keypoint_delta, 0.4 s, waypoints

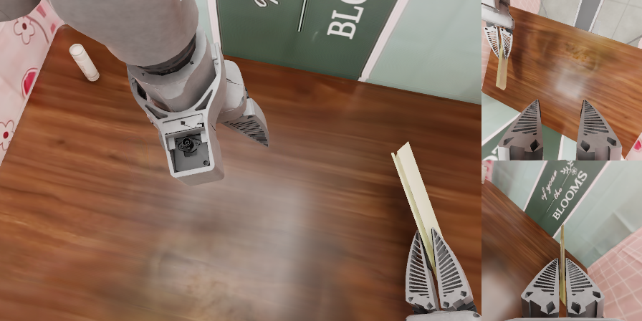R 289 636 95, 11 29 95, 79 -61 9, 15. L -25 516 201, 15 99 3, -97 16 -16, 105. Camera 745, 0 94 33, 100 0 0

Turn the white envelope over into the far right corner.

R519536573560500490527509487 L500500500495501499504499501
